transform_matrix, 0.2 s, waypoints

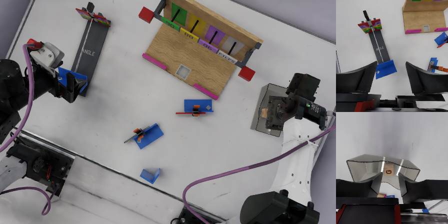R 439 -347 50, 8 -34 -94, -97 -26 2, 50. L 307 268 164, 77 -24 -59, -24 -97 8, 91. Camera 288 -41 865, 3 1 -100, 39 -92 0
right matrix: 0.249 -0.965 0.075 0.439 -0.905 -0.260 -0.336 -0.347 0.344 0.016 -0.939 0.050; gripper: 0.050
left matrix: 0.593 -0.239 0.769 0.307 -0.081 -0.968 -0.238 0.268 0.801 0.079 -0.593 0.164; gripper: 0.091

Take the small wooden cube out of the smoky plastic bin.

right matrix: 0.268 -0.958 0.097 0.442 -0.897 -0.285 -0.339 -0.347 0.353 0.004 -0.936 0.032
left matrix: 0.592 -0.239 0.769 0.307 -0.081 -0.968 -0.238 0.268 0.802 0.079 -0.593 0.164
